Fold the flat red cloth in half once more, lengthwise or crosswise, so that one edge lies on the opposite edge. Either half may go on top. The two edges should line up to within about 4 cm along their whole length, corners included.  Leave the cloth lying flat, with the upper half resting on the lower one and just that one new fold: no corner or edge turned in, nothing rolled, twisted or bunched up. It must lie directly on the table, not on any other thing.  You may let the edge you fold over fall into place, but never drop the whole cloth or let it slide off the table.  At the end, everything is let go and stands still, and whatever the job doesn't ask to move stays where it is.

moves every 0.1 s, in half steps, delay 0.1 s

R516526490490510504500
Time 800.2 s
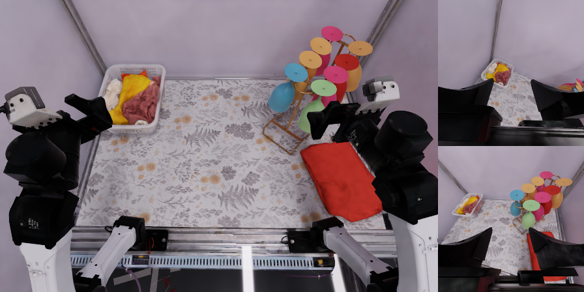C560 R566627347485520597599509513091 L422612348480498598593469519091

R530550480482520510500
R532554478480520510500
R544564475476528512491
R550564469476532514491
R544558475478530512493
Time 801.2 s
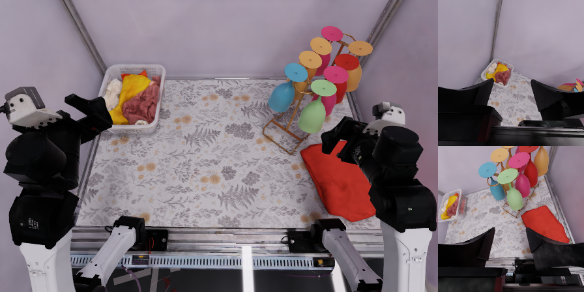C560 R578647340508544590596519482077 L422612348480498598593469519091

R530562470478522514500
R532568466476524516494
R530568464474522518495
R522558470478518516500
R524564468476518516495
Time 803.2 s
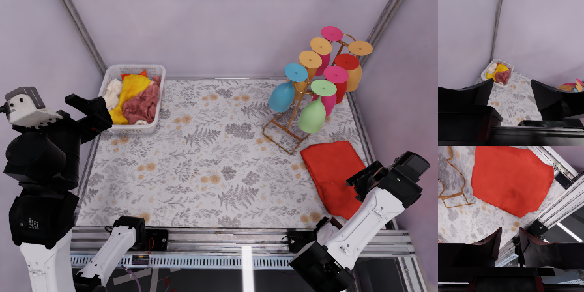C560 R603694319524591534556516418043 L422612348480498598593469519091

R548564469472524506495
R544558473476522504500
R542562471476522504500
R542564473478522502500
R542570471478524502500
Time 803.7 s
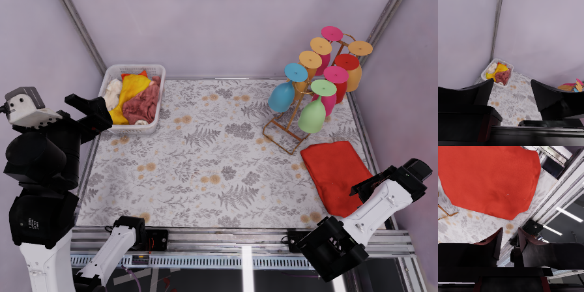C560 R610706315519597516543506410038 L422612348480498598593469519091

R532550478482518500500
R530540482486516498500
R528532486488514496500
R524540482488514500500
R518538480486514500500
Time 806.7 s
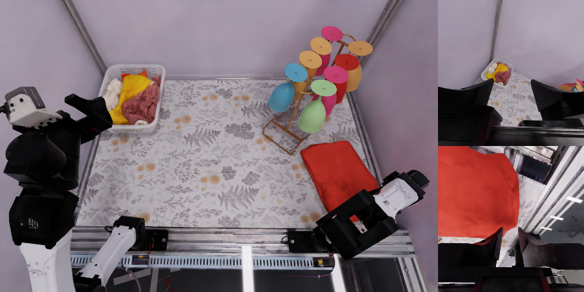C560 R618724310516599499528494404038 L422612348480498598593469519091

R496502490494502502500
R496502490494502502500
R498502490
R496502490
R496502490
R496500492
R498500492
R496506488
R494510482
R494514480
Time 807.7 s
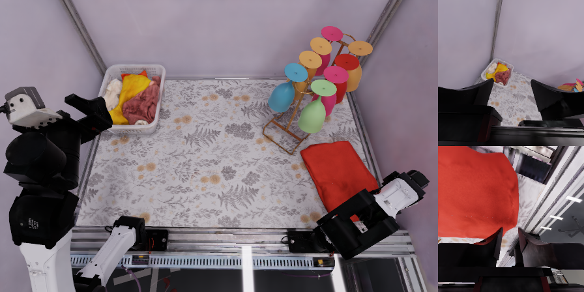C560 R618724310516599498528493404038 L422612348480498598593469519091

R494512480
R498512486496502498500
R500512490
R502514492
R502516492
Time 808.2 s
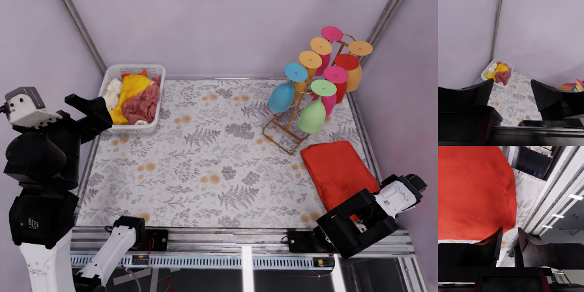C560 R617727308514599497527493404038 L422612348480498598593469519091

R504516494
R502518492
R502518492
R502520492
R502520492
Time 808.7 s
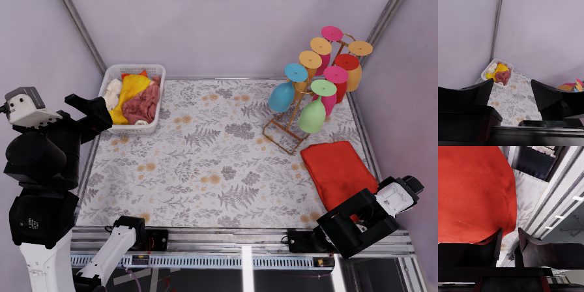C560 R617729308515599497527493404038 L422612348480498598593469519091

R500500500500500500500
R500500500
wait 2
R500492500
R500482500
R500484500500500500463
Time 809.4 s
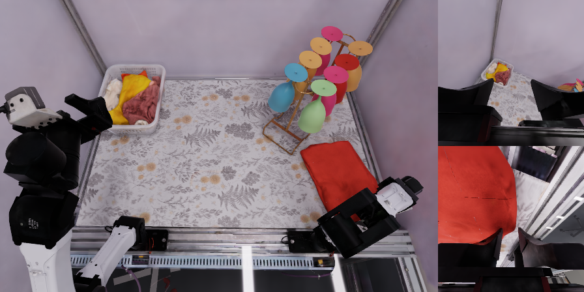C560 R617730308515599497527493404038 L422612348480498598593469519091

R500484500500500500463
R500486498500500500476
R498486498500500500488
R498488498500500500488
R498486498500500500488
R498488498
R498488498
R498488498
R498488498
R498488498
R498488498
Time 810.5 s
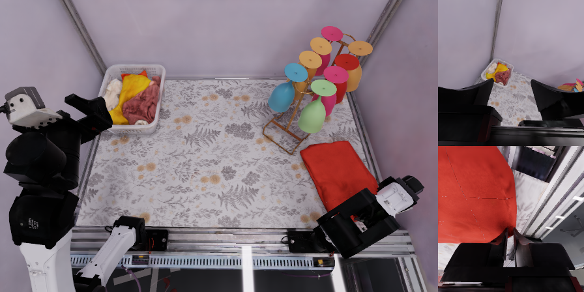C560 R617729308516599498526494404013 L422612348480498598593469519091

R498492498
R498498500500498502491
R498500500500498502491
R500500500500498500491
hold
R496474494498498500491
R492446488496498500491
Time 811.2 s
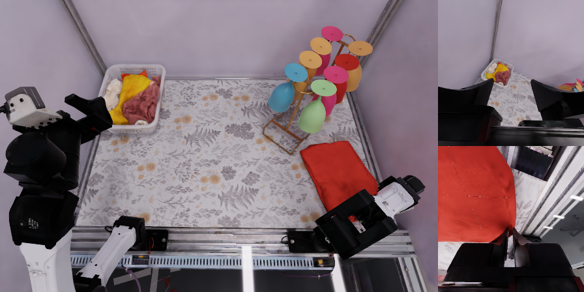C560 R616728308516599497526493404010 L422612348480498598593469519091

R486404488
R480378488
R472372506494500504492
R466376522494500506492
R459392550492500510492
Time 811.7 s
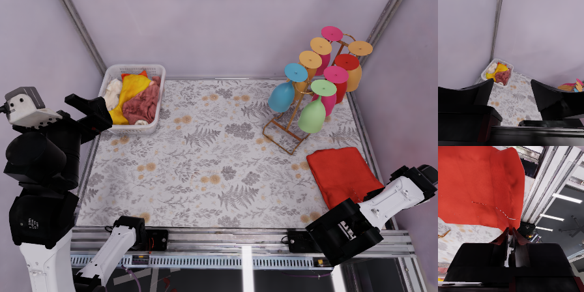C560 R617710308519598499526494404010 L422612348480498598593469519091

R459404566492504510492
R461430572494508512492
R467450570498512510492
R473466562500514508492
R477478570504512506492
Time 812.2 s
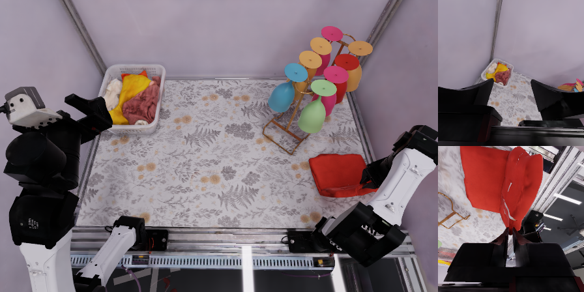C560 R611690323516599502532497405009 L422612348480498598593469519091

R479486580508510504492
R483494574508510502492
R483504582510508502492
R487510592514508502492
R487520604518506502492
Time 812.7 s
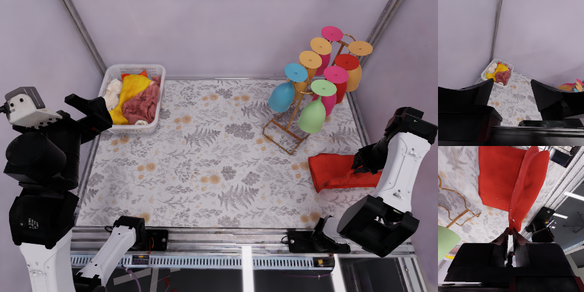C560 R605688335512599503529499404009 L422612348480498598593469519091

R487528612522506502492
R491522594520506500492
R489532592520506500492
R489546590520504502492
R489544576516502502492
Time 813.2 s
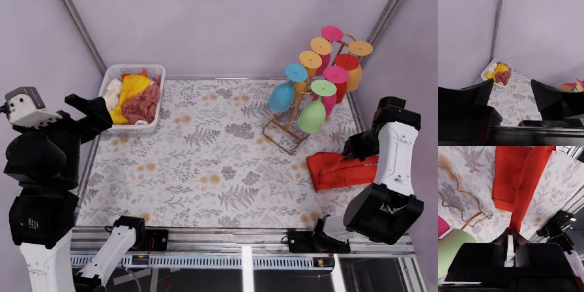C560 R603692349512599510527506404009 L422612348480498598593469519091

R489554572514502502492
R489552570514502502492
R487554566514502502492
R491542556512502502492
R491538548510500502492
